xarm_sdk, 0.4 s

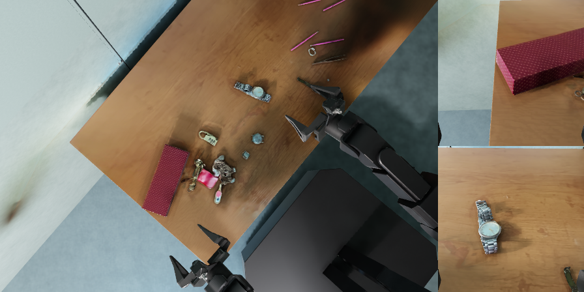R 446 -225 85, 93 1 -38, 1 -100 1, 99. L 436 228 80, 92 -2 -38, -2 -100 1, 99. Camera 482 59 981, 6 -7 -100, -76 -65 0
right.set_servo_cartesian([446.0, -225.1, 85.0, 179.2, -67.9, 1.3])
right.set_gripper_position(840)
left.set_servo_cartesian([436.4, 227.6, 80.3, 178.8, -67.7, 0.0])
left.set_gripper_position(842)

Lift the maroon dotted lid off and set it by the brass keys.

left.set_servo_cartesian([449.2, 228.8, 79.7, 183.7, -64.2, -11.8])
